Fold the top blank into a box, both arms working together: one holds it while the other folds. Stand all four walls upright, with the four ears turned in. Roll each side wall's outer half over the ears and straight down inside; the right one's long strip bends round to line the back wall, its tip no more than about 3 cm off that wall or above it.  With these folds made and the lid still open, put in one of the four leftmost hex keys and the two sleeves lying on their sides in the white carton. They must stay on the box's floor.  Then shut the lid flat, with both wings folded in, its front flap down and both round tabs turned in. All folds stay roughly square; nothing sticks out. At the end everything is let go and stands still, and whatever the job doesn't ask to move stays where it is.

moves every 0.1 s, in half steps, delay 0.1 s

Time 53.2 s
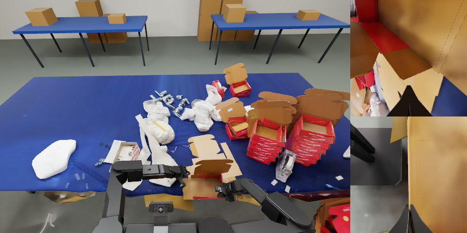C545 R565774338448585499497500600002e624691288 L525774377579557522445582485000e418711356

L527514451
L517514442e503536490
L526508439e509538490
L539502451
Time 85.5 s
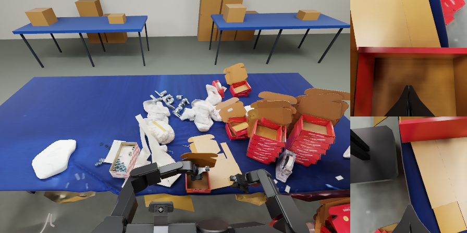C545 R587765349447585503507501600000e624700283 L543771368555584501500501400001e440725354

Re500480508 L500562508498496506500
Re502478509 L496554501
R506498495 L498534499
R504498501 L499522496
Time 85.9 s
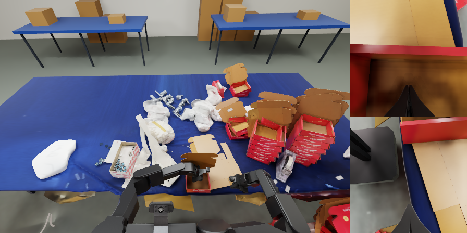C545 R587766349446584502507502600000e624699284 L545780370554584501502500400001e444727352

L499516496
L499516496
L499516496
L499516496
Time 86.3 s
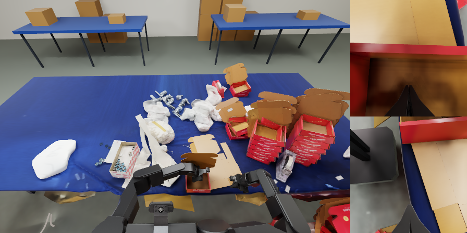C545 R587765349446584503507502600000e624698284 L545781370554584501502500400001e444728352

L499514496
L501508498
L499504502
hold
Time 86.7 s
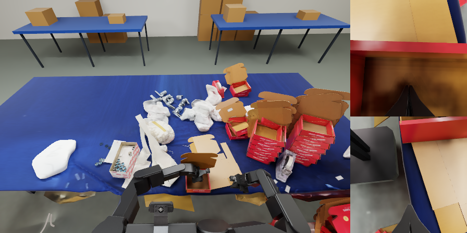C545 R587766349446584503507502600000e624698284 L545783370553585501502500400001e445728352

hold
hold
L500500500502500501514
L500500500502500501510
L501498498500502500516
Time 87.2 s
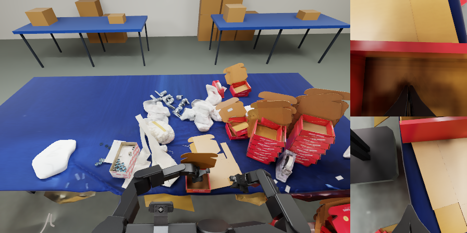C545 R587766349446584502507502600000e624698284 L545783370553585501502501400002e445728352

L501496498500500500508
L498478499500500500510
Re500486506 L496458499501500498506
R489506501e499488510 L484432497
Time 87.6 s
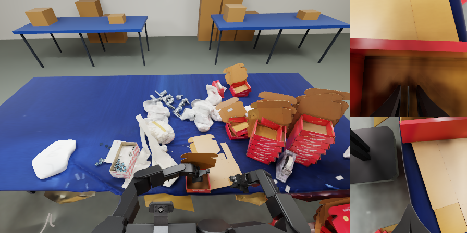C545 R587766349446584502507502600000e624698284 L544783370552585501502500400019e445728352

R482512499499496498500 L474406497
R449528502499494502500 L447400497504502495500
R429540508499494504500 L432406489
R407548504498490508500 L418410480
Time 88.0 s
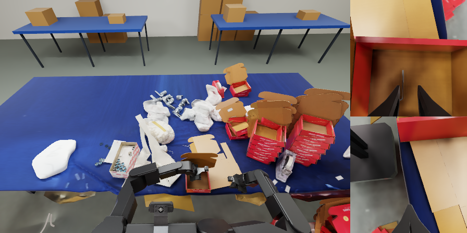C545 R584769350449586503507501600000e624697286 L538770367551586500502499400021e436725354

R412550503498492506500 L412410479
R427544500497494503500e488528534 L400418487505488497500
R440542497497494503500e489524532 L390428493504476499500
R457538496497494503500 L378438490502476499500
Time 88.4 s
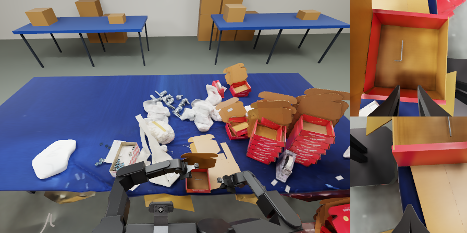C545 R570778351448585501503501600000e622704292 L520757365550586504510499400021e418722353

R470532502 L372442490503476497500
R482524499 L368454503502474499500
R488514497 L368464510502476501500
R493514494 L372478525501486504500e389450453
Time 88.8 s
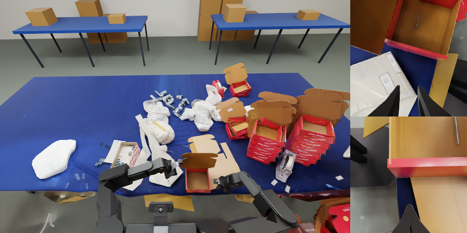C545 R566781352447585500501500600000e621707295 L495748366548587514529500404021e395719346

R493518494 L370484537498496506500e396438451
R493522494 L365490565503494511507
R491520495 L364500581502490509507
R493520496 L364508588498488508507
